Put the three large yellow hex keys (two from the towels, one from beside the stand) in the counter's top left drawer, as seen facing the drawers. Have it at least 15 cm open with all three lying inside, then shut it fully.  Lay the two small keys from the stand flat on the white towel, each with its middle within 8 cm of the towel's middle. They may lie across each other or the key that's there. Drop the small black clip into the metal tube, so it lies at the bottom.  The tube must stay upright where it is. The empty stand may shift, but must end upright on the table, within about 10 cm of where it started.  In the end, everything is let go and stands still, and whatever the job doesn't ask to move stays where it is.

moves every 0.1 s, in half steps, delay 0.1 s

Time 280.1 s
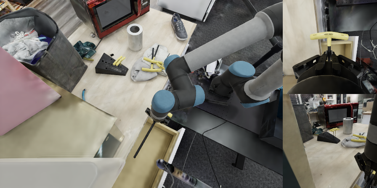C567 R518688289501600500585499448012

R489566384499494502490
R492608431
R493632460
R495654486
R496654492
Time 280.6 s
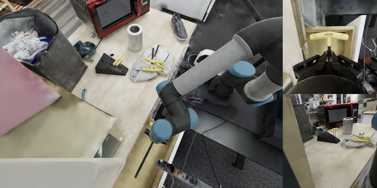C567 R516709270500600500587500451012

R497634498
R498612499
R498576499
R498558499
R498528499500500500518
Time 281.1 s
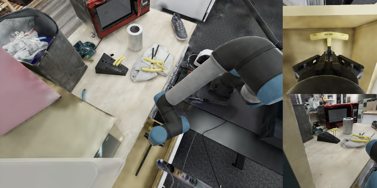C567 R516734269500600500587500451012

R498514499500500500518
R498502499500500500518
R497500500500500500509
hold
hold
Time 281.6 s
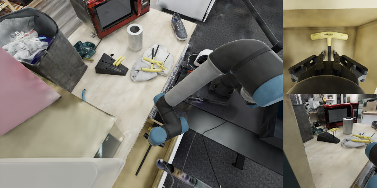C567 R516737269500600500587500451030

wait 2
R499486502500498500500
R500474503500496500500
R501434506500490500500
R498404509500486500500
R498368513500480500500
R496356515500478500500
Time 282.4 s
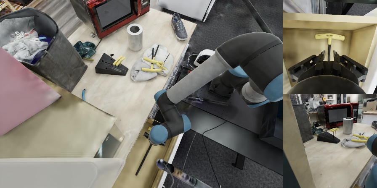C567 R517725270501600500590499456030

R500350533499472502500
R503356550499470502500
R510374583499462502500
R514388601502456501500
R513408622502450501500
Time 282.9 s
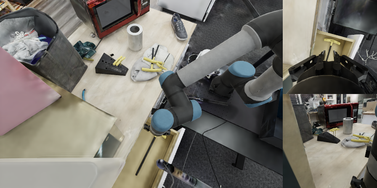C567 R517698278501600500597499475030

R511420628500450500500
R505438639500452500500
R503446642499452502500
R495458646499452502500
R491464648500450500500
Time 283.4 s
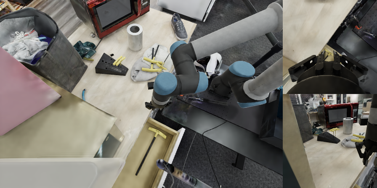C567 R519680310500600500599500517030

R488472649500452500500
R488476649500452500500
R485480649500452500500
R485482649500452500500
R483482650500452500500
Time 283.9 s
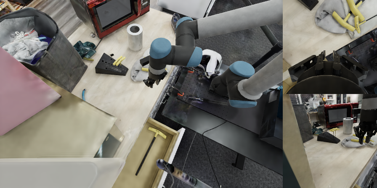C567 R516674343500600500585500552030

R483480650500454500500
R483480650500452500500
R483480650500452500500
R485492644500452500500
R483504635500452500500
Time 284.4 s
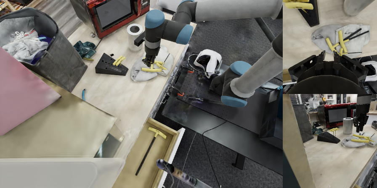C567 R512671376500600500560500580030

R489538602500466500500
R490562573500480500500
R498566533
R500552517
R502526504
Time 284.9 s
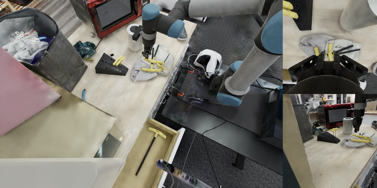C567 R509680394500600500543500590030

R502512504
hold
hold
hold
hold
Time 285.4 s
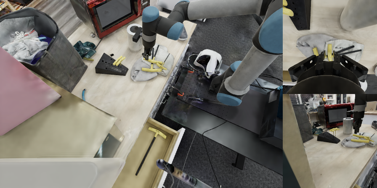C567 R510682394501600500543500590030

hold
R501516498
R501532498
R501542498
R500542497
R500526497
R500514497
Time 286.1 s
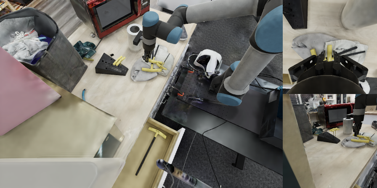C567 R510689394500600500543500590030

R498502499500500500470
R498502499500500500470
R500502497500500500472
R501502498500500500481
R501502498500500500481
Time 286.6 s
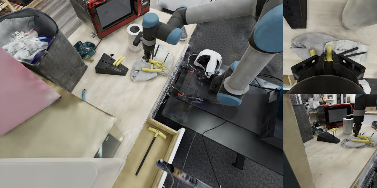C567 R510690394500600500543500590019

R501500498500500500481
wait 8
R498486499
R498470499
R496434492
R494410485
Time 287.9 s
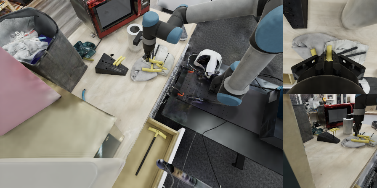C567 R510687394501600500543500590019

R482416457502524501490
R475442434502548501490
R463476397502572501490
R456490379502580501490
R449500364502586501490
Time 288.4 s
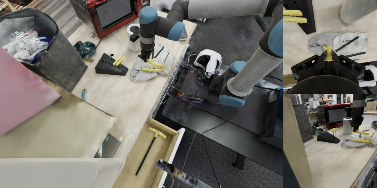C567 R506675380501600500568499573019

R449502364500586503490
R449502364499586502490
R449504364499586502490
R457504365500586500490
R465506366502586501490
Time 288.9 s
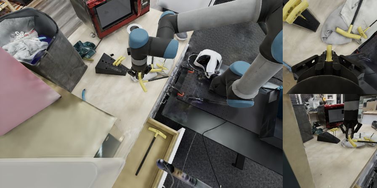C567 R495676350500600500599500514019

R483506370500586500490
R495508374500586500490
R516510379500586500490
R527512385502586501490
R543512390502586501490
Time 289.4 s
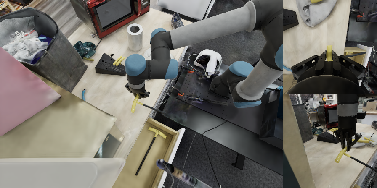C567 R494678321501600500586499449019

R553512392500586503490
R568512393499586502490
R574512395499586502490
R577512395499584502490
R577512395500584503490
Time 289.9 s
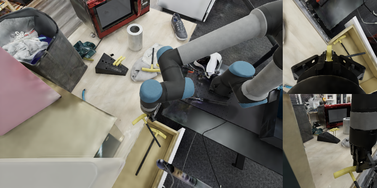C567 R508682297501600500535500406019

R573518397500586503490
R569522399500586500490
R560544407500584500490
R552564411500582500490
R534604431499574502490
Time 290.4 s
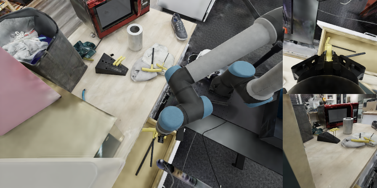C567 R524689275501600500470500405019

R520626443499566502490
R507648468500538500490
R501650478500516500490
R499632492
R499608494
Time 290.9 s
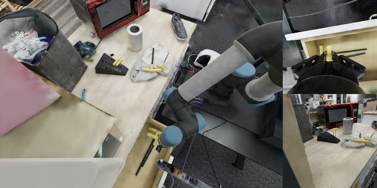C567 R528718266500600500439500421019

R499572494
R500556497
R500526497500500500514
R498512499500500500514
R498500499500500500514
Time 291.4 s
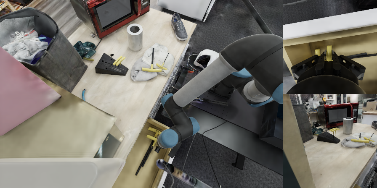C567 R528732266500600500439500421022

R497500498500500500506
hold
hold
hold
hold
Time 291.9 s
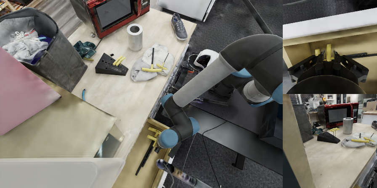C567 R528732266500600500439500421032

R500486500
R500470503
R501426506500498500500
R498394509500496500500
R496360519499494502500
R493352530499492502500
R486356562499490502500
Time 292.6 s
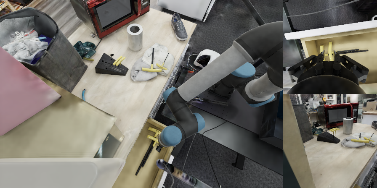C567 R528713268501600500441501419032

R481368586499486502500
R475392616499486502500
R475406626499484502500
R473428640500486500500
R472436644500486500500
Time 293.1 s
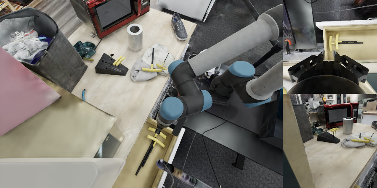C567 R524687289500600500450500413032

R473450650500486500500
R473456652500484500500
R473466652500484500500
R472470654500486500500
R472474654500486500500
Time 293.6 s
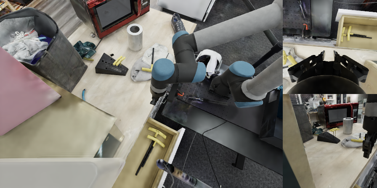C567 R517678322500600500461500408032

R471478656500486500500
R471480656500484500500
R469480657500486503500
R471488651502486501500
R472498647500486500500
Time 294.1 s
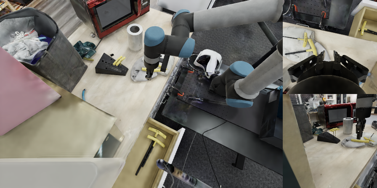C567 R511673356500600500471500404032

R479532612500488500500
R485562584500492500500
R494568538
R497554520
R502528504
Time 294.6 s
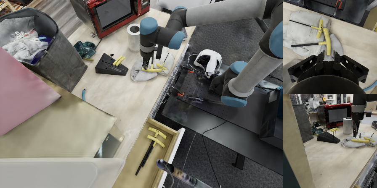C567 R507682376500600500478500403032

R502514504
R502502504
hold
hold
hold
hold
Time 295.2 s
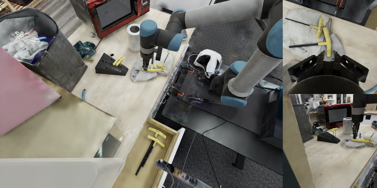C567 R507685376500600500478500403032

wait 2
R502516501
R504532501
R504544501
R502542501
R500526500
R500510500
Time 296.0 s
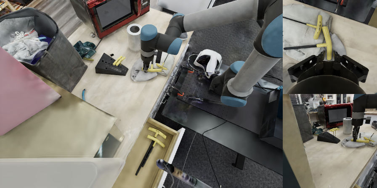C567 R507692377500600500478500403032

R500500500500500500467
R500500500500500500467
R500500500500500500470
R500500500500500500481
R500500500500500500481
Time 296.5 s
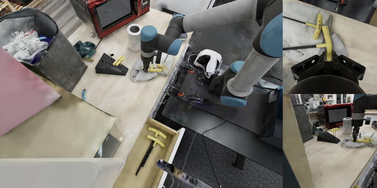C567 R507692377500600500478500403019

R500500500500500500481
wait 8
R498486496
R495472494
R489438482
R482412471
R474416435499490502490
R468440406499480502490
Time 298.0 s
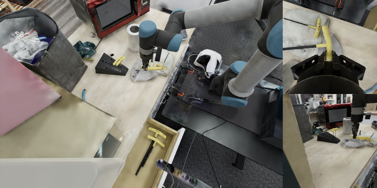C567 R505682373501600500478500402019

R465474371499470502490
R463490357502468501490
R463504347502466501490
R461504348500466500490
R466504349500466500490
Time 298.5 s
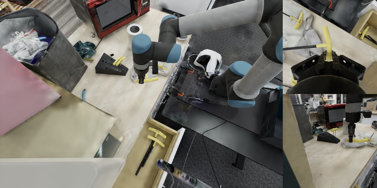C567 R498678345500600500500500400019

R470504347500466500490
R491508348500462503490
R509510349499458502490
R535510371500440500490
R543508390500426500490
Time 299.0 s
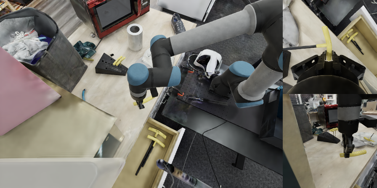C567 R496680312500600500530500405019

R563508410500416500490
R572508414499416502490
R588508419499416502490
R594508421499414502490
R600508423499414502490
